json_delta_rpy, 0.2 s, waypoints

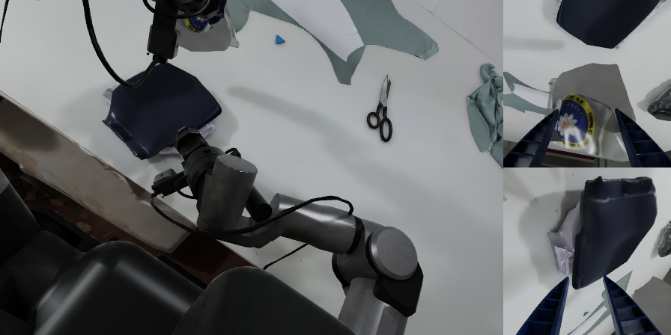R 329 186 133, 36 46 -81, 15 83 54, 45. L 473 306 327, 36 5 -93, -34 94 -9, 75. Camera 117 92 862, 31 -8 -95, 53 -81 24

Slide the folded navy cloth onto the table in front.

{"right": {"position": {"x": -0.6, "y": 1.4, "z": 1.1}, "rotation": {"roll": -0.1, "pitch": 0.0, "yaw": 0.1}, "grip": 0.43}, "left": {"position": {"x": 0.7, "y": -0.6, "z": 0.8}, "grip": 0.34}}
